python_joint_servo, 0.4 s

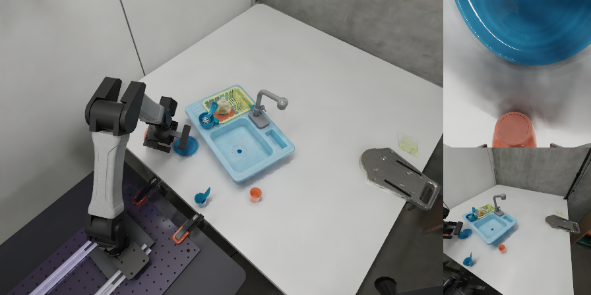R joints 29 136 72 -10 -19 91, 329 294 46, 6 41 -91, -85 -46 -26, 74. Camera 65 -321 897, 40 36 -84, 66 -75 0
arm.servo_j([0.507, 2.369, 1.251, -0.179, -0.336, 1.586])
arm.gripper.move(0.074)

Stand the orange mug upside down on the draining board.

arm.servo_j([0.524, 2.411, 1.268, -0.131, -0.307, 1.616])
